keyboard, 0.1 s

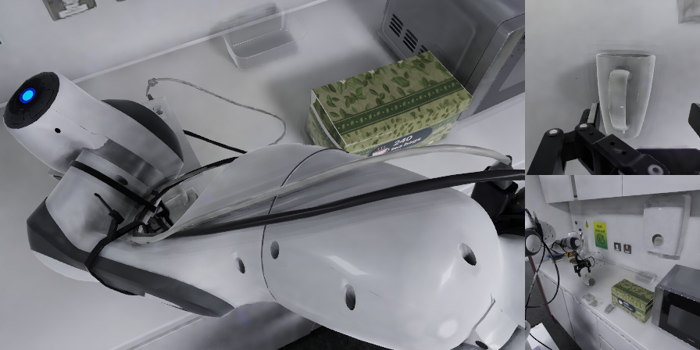R -154 694 332, 22 97 10, 45 -1 -89, 88. Camera 785, 0 86 50, 100 0 0

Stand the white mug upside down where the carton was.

> a2 f2 s1 i2 l4
